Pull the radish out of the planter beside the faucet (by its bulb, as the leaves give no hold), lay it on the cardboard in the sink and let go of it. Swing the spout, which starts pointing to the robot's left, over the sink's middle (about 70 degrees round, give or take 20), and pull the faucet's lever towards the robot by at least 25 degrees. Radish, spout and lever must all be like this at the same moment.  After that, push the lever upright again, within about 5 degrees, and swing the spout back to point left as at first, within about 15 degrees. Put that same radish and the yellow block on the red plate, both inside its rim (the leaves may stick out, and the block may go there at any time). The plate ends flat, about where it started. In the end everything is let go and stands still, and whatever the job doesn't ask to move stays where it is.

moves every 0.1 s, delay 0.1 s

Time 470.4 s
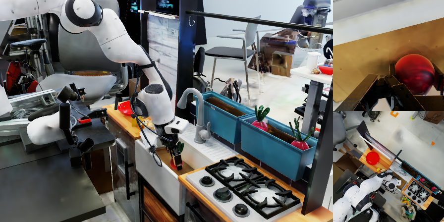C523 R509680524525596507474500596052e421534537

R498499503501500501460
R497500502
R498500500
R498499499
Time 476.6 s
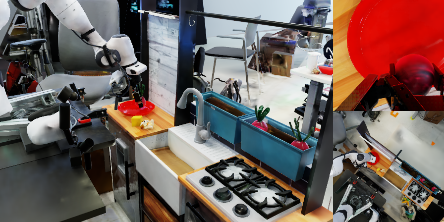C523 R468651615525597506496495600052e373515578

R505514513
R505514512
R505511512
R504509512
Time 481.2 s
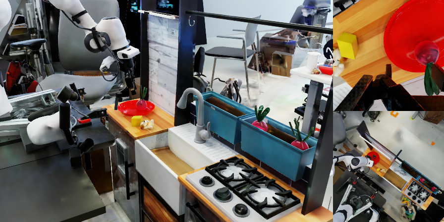C523 R461630601526597503495498600061e366492573

R495501465501498501494
R497500464
R499499470502498500500
R500497475502498501494
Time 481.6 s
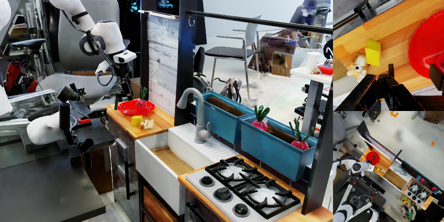C523 R458632589525597501494501600055e368489571

R501496480502498500494
R501496484
R502497486
R503497489
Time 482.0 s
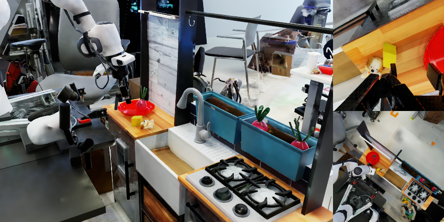C523 R457633581524597500493501600049e371486569

R504497492
R505497496
R505497496
R505497496502500500500
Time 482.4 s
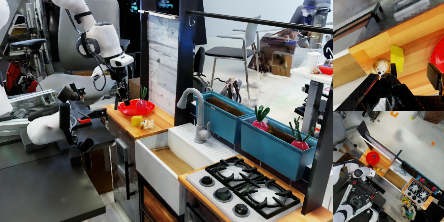C523 R456633577524597501492501600049e373485567

R506497494
R506497495
R506497498
R507497500
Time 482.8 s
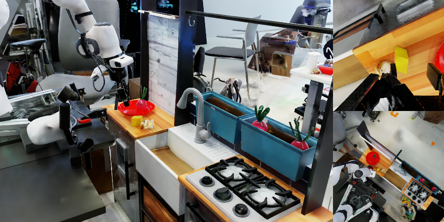C523 R456633575523597500492502600049e374484567

R507496502
R507496503
R507496503
R507497503
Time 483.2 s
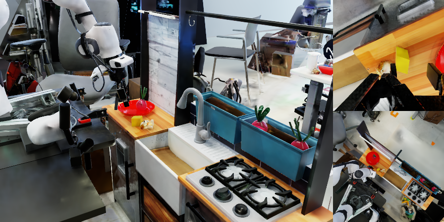C523 R456633575523597500492502600049e374484566

R507497503
R506498503
R505499503
R503501503
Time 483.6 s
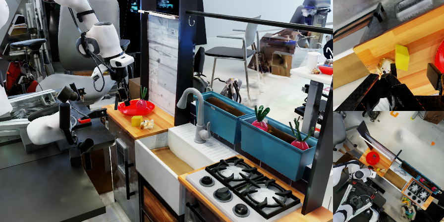C523 R457632575524597502492500600049e375483565

R501502502
R500502501
R500502500
R501502499
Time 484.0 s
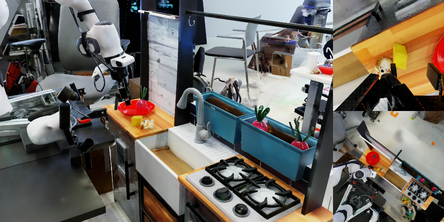C523 R457632576524597503492499600049e376483565

R501502499
R501502499
R501502499
R501502499
R501502499
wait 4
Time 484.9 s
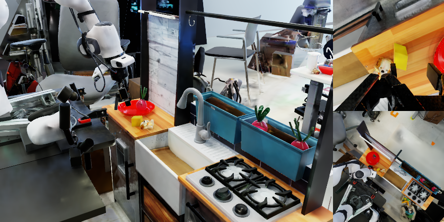C523 R457633575524597502492499600049e376484565

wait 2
R506512500
R511525500500502500500
R515536500
R516540499
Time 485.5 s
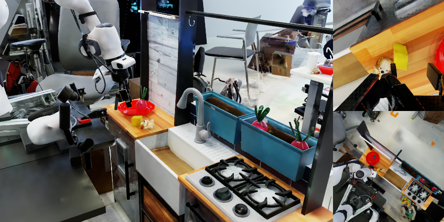C523 R458635576524597502493499600049e377486566

R514535499
R512530501
R509525503
R507521504
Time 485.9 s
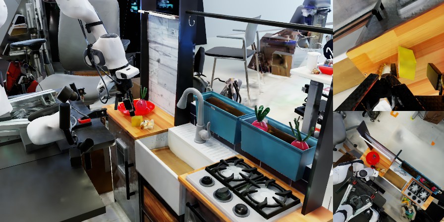C523 R462645574524597501495500600049e382495569

R506517504
R505512503
R504510503
R504509502
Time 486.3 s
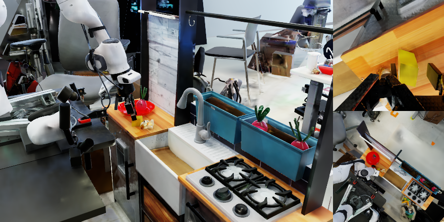C523 R463650575524597501494500600049e384499570

R503510502
R503511502
R503511501
R503508501
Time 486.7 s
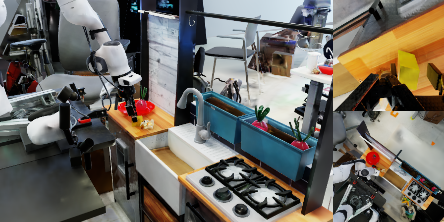C523 R464652575524597501494500600049e385501570

R502506501
R501503502
R501502502
R500501502500499500460
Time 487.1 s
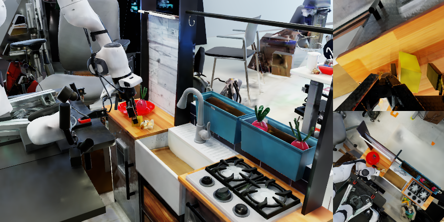C523 R464654575524597501494500600049e386503570

R500501501500499500460
R500501501500499500460
R500501500500500500463
R500501500500500500472
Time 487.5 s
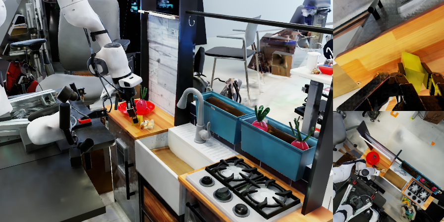C523 R464654575524597501494500600028e386503570

R500501500500500500473
R500501500500500501473
R500501500500500501473
hold
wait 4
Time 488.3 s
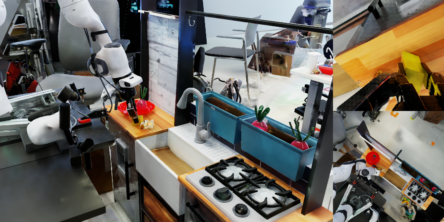C523 R465654575525597501494500600028e386503570

hold
hold
hold
hold
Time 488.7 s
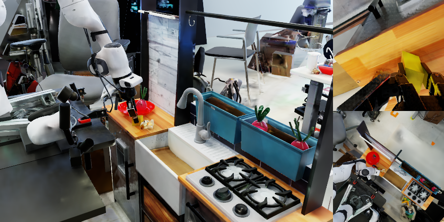C523 R465654575525597501493500600028e386503570

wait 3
R498486500
R498471500
R495451507
R490433514
R480442527
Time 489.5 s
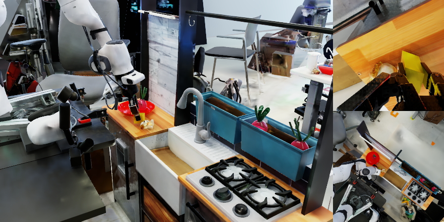C523 R467649576524597501493501600028e384500570

R472458536
R468475540
R476487525
R480492525
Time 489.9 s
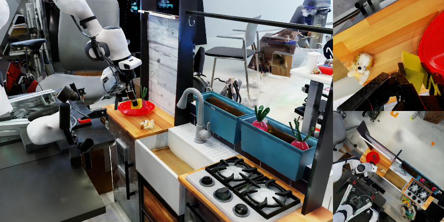C523 R462638588524597502493499600028e374493571

R484495527
R485496534
R490496529
R490498534
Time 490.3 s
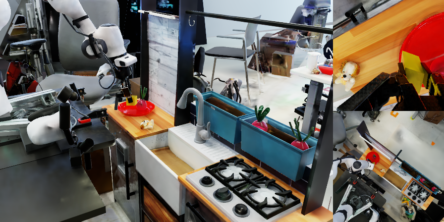C523 R457637597522597502493500600028e368494574

R490500537
R489500543
R490509541
R491516536
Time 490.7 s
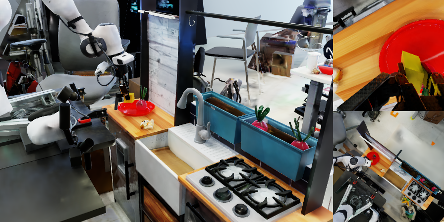C523 R453638607522598502493500600028e363497576

R495519526
R499521516
R502520511
R502517508
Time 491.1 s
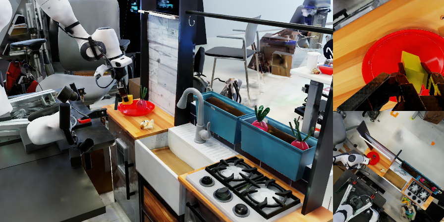C523 R451644614523597501493501600028e360504579

R501514508
R501509509
R502506509503501499490
R502505510503501499490
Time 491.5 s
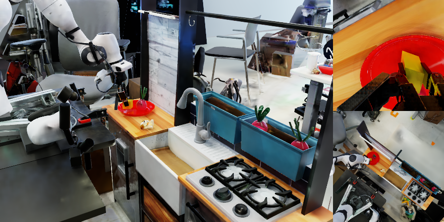C523 R451649613523597499493503600028e360509580

R501505509503501499490
R501506509503501499490
R501506509503501498490
R502503509503501498490
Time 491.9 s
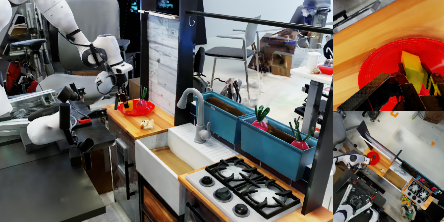C523 R451652614522597499493503600028e361511580

R502501509503501498490
R501501508503501498490
R501501508503501498490
R501501508503501498518
R501501508503501498518
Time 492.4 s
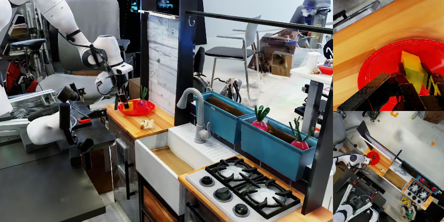C523 R451652614523597499493503600028e362511580

R501501507503501498518
R501499504502501499511
R502498502
R502496501
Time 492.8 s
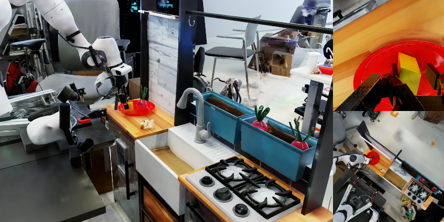C523 R451653616524597501494501600046e362512580

R501496500
R500497499
R499497499
R499497499
